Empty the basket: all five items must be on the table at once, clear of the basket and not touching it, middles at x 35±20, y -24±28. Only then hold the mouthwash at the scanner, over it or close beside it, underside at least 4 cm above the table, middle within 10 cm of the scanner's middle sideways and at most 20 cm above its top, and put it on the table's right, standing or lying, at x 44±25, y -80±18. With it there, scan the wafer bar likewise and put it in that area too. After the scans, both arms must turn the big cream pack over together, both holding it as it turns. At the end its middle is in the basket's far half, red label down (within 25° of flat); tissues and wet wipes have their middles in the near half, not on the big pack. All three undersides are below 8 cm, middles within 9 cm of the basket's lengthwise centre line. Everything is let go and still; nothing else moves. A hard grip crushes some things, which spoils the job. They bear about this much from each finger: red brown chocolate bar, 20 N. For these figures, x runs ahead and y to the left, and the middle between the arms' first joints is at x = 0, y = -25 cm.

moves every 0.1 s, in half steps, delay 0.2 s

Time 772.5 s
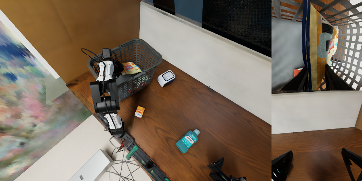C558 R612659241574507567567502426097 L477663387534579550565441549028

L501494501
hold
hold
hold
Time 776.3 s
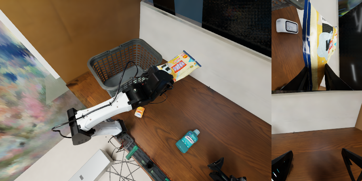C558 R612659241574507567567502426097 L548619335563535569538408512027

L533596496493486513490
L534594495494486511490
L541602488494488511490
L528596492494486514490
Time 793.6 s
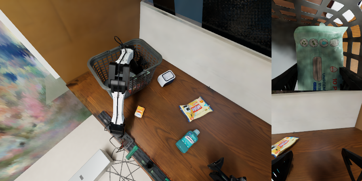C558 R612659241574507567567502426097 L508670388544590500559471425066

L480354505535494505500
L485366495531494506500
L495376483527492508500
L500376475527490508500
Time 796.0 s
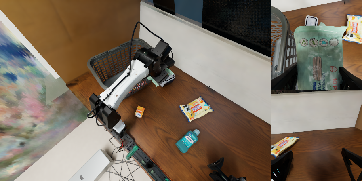C558 R612659241574507567567502426097 L534632347535586536561508421066

L509588489493490513500
L509592492496490510500
L509608486493492513500
L503590486493492513500
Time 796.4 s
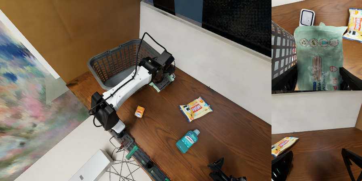C558 R612659241574507567567502426097 L537643345533588535562508422066

L502588490494492514500
L503596494496492513500
L500612492494492514500
L496596490493494515500
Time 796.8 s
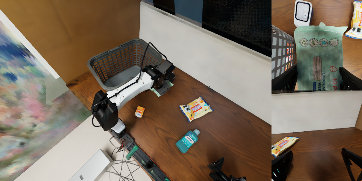C558 R612659241574507567567502426097 L539654344531589534562508422066

L494600491493494515500
L497610494494494514500
L494630491491494517500
L490612487490494518500
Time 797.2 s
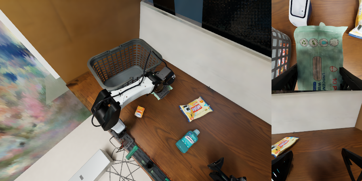C558 R612659241574507567567502426097 L541664344531588535563509423066

L487608487490494518500
L490610490491494514500
L489622488491494517500
L482606484490494518500
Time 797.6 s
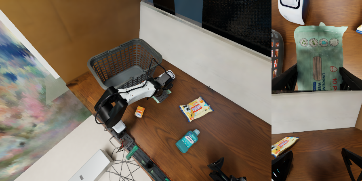C558 R612659241574507567567502426097 L542676345529589534563509423066

L482594484493496515500
L485584487496496513500
L483586486494496514500
L479584484493496515500
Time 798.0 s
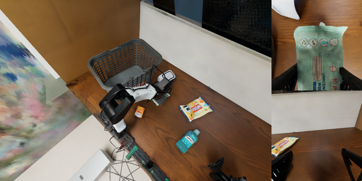C558 R612659241574507567567502426097 L542687345528590533564509423066

L479574484494496514500
L480566486494496514500
L480564486494496514500
L480564486494496514500
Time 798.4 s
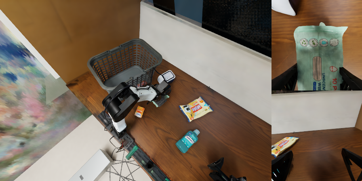C558 R612659241574507567567502426097 L542692345528590533563509423066

L480562486494496514500
L480562486494496514500
L479558484494496514500
L478554483494496514527
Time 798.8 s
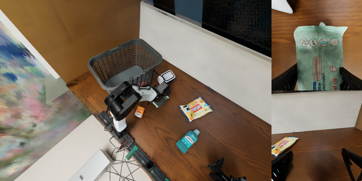C558 R612659241574507567567502426097 L543695345528590533563509423066

L478548483494496514527
L478546483493496513514
L478546483493496513500
L478546483493496513500
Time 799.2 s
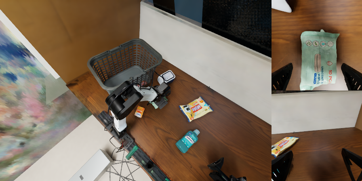C558 R612659241574507567567502426097 L543696345527590533563509423092

L482536484494496511500
L490520493498496507500
L496506499
L497504500
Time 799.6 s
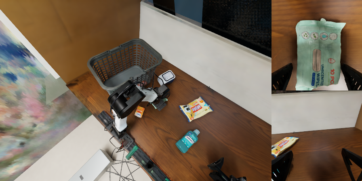C558 R612659241574507567567502426097 L541701343522593531564510424092

hold
hold
hold
hold
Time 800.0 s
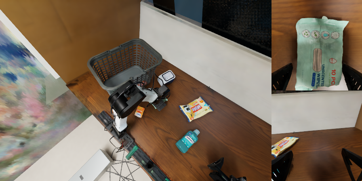C558 R612659241574507567567502426097 L540701343521593531565511425092

hold
L506480503
L511460509
L514424512
L525386520506502492500
L531348523512502486500
L534324523516504482500
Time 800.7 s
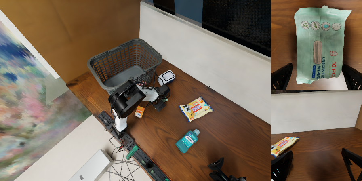C558 R612659241574507567567502426097 L538698341514596526564511424092

L532364522516504482466
L527364519514504483466
L514360509512504489484
L514330514514506486500
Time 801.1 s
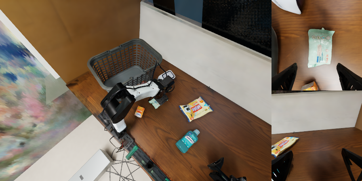C558 R612659241574507567567502426097 L540679343518594528564511424059

L520358517519506482500
L514358517519506482500
L493358515514506489500
L490332524517508486500
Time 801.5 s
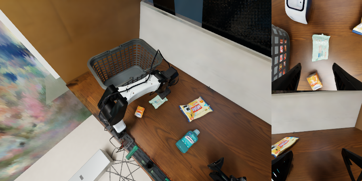C558 R612659241574507567567502426097 L541661343520593531564511424059

L480326539520506483500
L464334549519506485500
L449358563514504486500
L442380575513506487500
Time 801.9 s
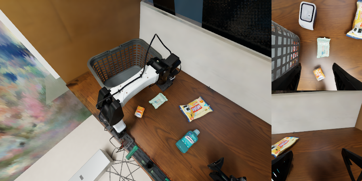C558 R612659241574507567567502426097 L537637348523590537565514425059

L442418573509508492500
L448442564506510494500
L454454556503512494500
L471462536504512493500
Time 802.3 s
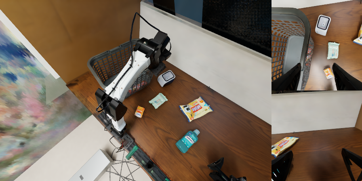C558 R612659241574507567567502426097 L525624361524588542568515429059

L470470538504512493500
L463476542502510493500
L448478556502508493500
L464482540502510493500
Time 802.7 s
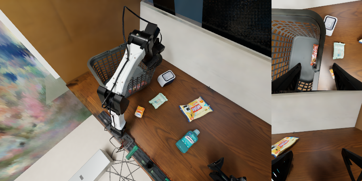C558 R612659241574507567567502426097 L517622371524588541569514429059

L468492536502512493500
L467500538500512494500
L455508549499510493500
L470502535500510494500
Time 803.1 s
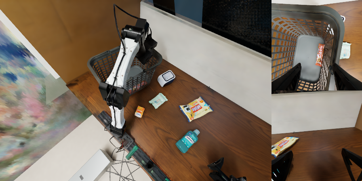C558 R612659241574507567567502426097 L510624377524589539569512429059

L477514528497512494500
L480524525494514494500
L473536529492512494500
L478554527487514496500
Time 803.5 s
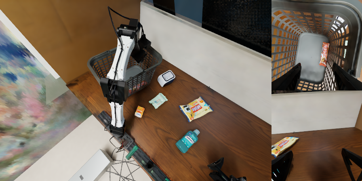C558 R612659241574507567567502426097 L504630383524591534568509427059

L487566518486514497500
L493574513483516497500
L496552504487512496500
L500554500487512496500
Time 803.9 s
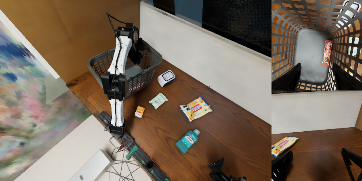C558 R612659241574507567567502426097 L501642387524594525566503425059

L503558494487512496500
L506574492485512495500
L504560493487510496500
L509560489487510496500
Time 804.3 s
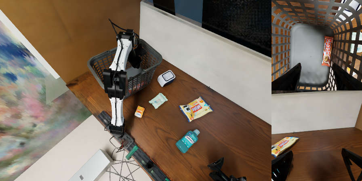C558 R612659241574507567567502426097 L500653387523596517563498422059

L513562485487510496500
L519574479486510497500
L516556482487508496500
L522558479489510497500
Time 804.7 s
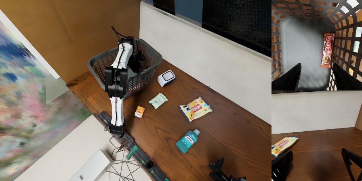C558 R612659241574507567567502426097 L500664386522597509562494422059

L523562481492510497500
L522568476490508496500
L517556478490508496500
L514546483493506496500
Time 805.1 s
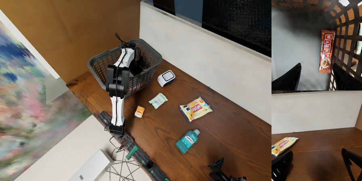C558 R612659241574507567567502426097 L503677382521598503559489420059

L514538489497504494500
L514532489497504494500
L513526487497502494500
L511520492
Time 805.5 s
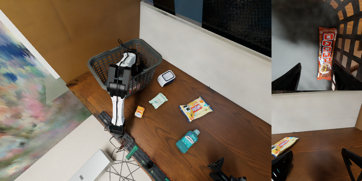C558 R612659241574507567567502426097 L504683381521598502559489420059

L510518490
L510514493
L511514492
L513514493
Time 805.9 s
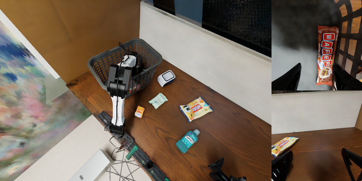C558 R612659241574507567567502426097 L504687380521598502558489419059

L510510493
L509504494
L509500497
L509500497
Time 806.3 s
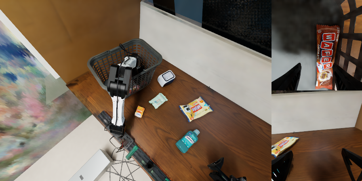C558 R612659241574507567567502426097 L505689380521598502558489419059

L509500497
L509500497
L507500499
L504500499
hold
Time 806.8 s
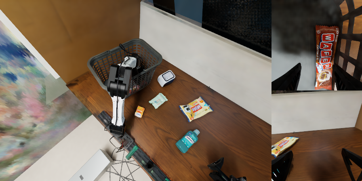C558 R612659241574507567567502426097 L505689379523597501558488419059

hold
hold
hold
L503520494
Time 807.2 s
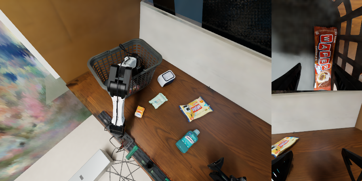C558 R612659241574507567567502426097 L506689379524597501558487419059

L509540489
L507544485
L504538487
L500524497503500506500
L497518497508500511500
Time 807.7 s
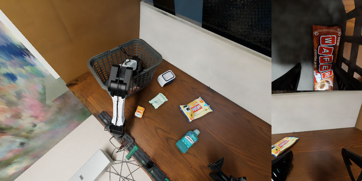C558 R612659241574507567567502426097 L507695379524597502558487419059

L490516504512500516500
L484516510514500520500
L473516518511500520504
L463516528508498520500
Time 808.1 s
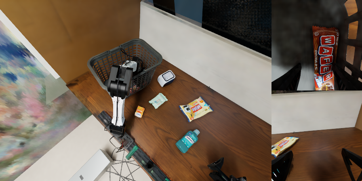C558 R612659241574507567567502426097 L508695381524597508557493418060

L453516537505498517506
L447516549504500518500
L447516549504500518500
L448516539504500518500
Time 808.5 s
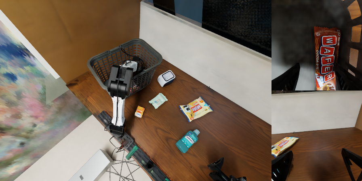C558 R612659241574507567567502426097 L507695383524597510557494418066

L454502530504500518500
L458488529503500517500
L466470508500496520505
L475454488498494521505
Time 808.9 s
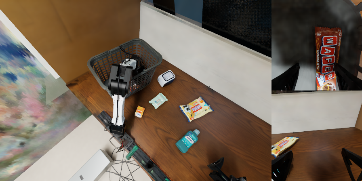C558 R612659241574507567567502426097 L505695386522597508557494418067

L486454488503496514500
L496450504511496509500
L501448507515498505500
L503448503515498505500
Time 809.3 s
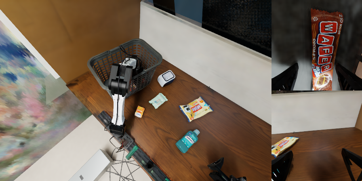C558 R612659241574507567567502426097 L502695382515599502559492420070

L501454496513498504500
L500462494510498504500
L496468499508498506500
L493470501508500506500
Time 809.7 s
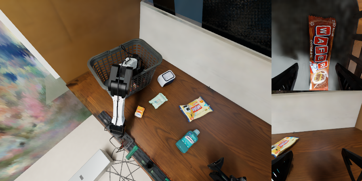C558 R612659241574507567567502426097 L504692381516599505559494420070

L491470503510500504500
L493470504510500504500
L493470504510500504500
L494472506508500503500
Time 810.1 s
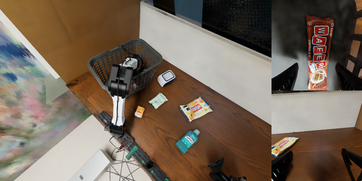C558 R612659241574507567567502426097 L504691381515599505560495420070

L497484503
L497494500
hold
hold
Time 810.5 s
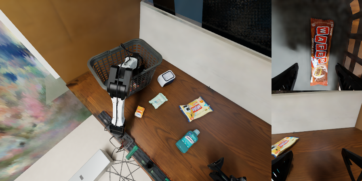C558 R612659241574507567567502426097 L503688382514599509560499420070

hold
L506504494500500500495
L513510487500498500495
L512524486
L509536494
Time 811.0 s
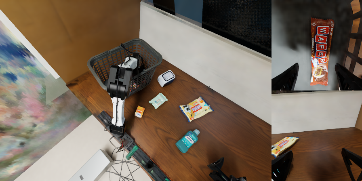C558 R612659241574507567567502426097 L503688380513599508560499420066

L504538499
L504536496
L504534496
L504534496
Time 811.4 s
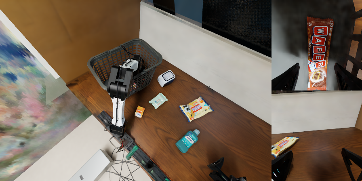C558 R612659241574507567567502426097 L504692381513599511560501420066

L506532494494500500495
L506530494494500500495
L503528494494500500495
L501528496494498500495
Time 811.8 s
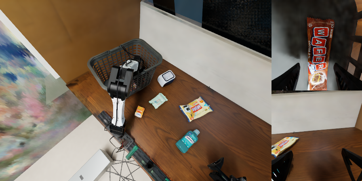C558 R612659241574507567567502426097 L505692381513598511560501420062

L501528496494498500495
L500526497494498500495
L500524494493500501495
L500520494494500500495
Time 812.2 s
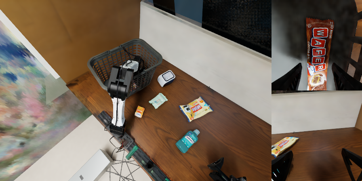C558 R612659241574507567567502426097 L505693381513598511560501420055

L501510499497500500495
L501502499499500499495
L501500501499500499495
L501498501499500499495
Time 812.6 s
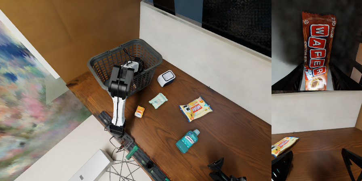C558 R612659241574507567567502426097 L505696380512599509560500420048

L503498503500500497495
L503496503501500499495
L503496503
L501496501
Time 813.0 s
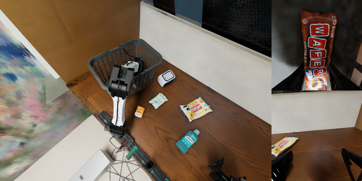C558 R612659241574507567567502426097 L505696380513599508560499420042

L501496501
L501496501501500499495
L500496503501500499508
L500496503
L500496503
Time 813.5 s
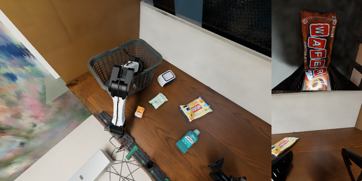C558 R612659241574507567567502426097 L505696380513599508560499420041

L500496503
L500478511
L501460521
L500420528
L498394532
L497418528507502499500
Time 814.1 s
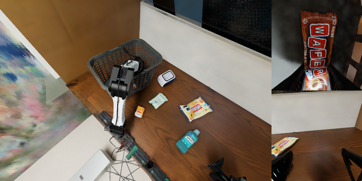C558 R612659241574507567567502426097 L505691380513599507560498420041

L495450524509502497500
L494474514506502500500
L494480508
L496480513
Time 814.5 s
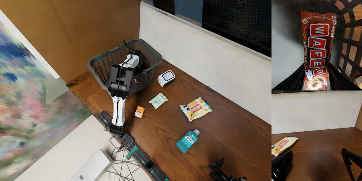C558 R612659241574507567567502426097 L505684382513599507561498421041

L496480513506502500500
L496484510
L496490504
L497494503
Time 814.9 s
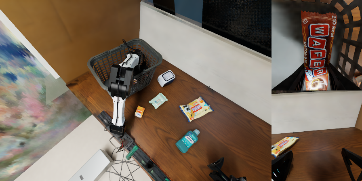C558 R612659241574507567567502426097 L505682384513599508560498420041

L497494503
L499494501
L499496501
L499496501
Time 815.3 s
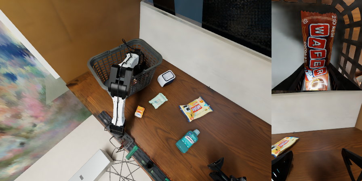C558 R612659241574507567567502426097 L505682384513599509560499420041

L499496501
L500496500
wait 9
L490456510508500500500
L481410521517502500500
L480368531525502500500
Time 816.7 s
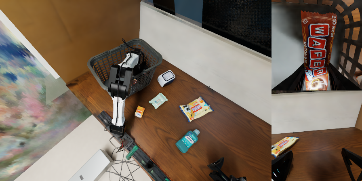C558 R612659241574507567567502426097 L505681383513599508560499420041

L480352534532504502500
L487358518532504502500
L494368506530504505500
L502374490528502506500
